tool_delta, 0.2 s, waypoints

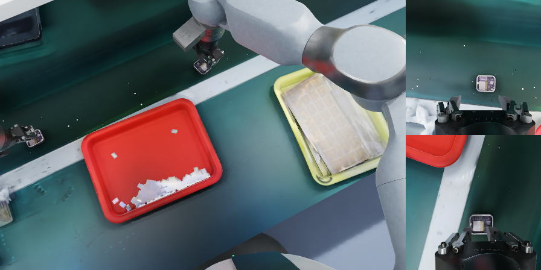R 7 910 472, -3 100 3, -68 -4 73, 26. L -445 858 227, -13 97 19, 84 0 54, 69. Camera 938, 0 96 28, 100 0 0

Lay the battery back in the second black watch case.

R500500496500500500499 L500500500500500500501
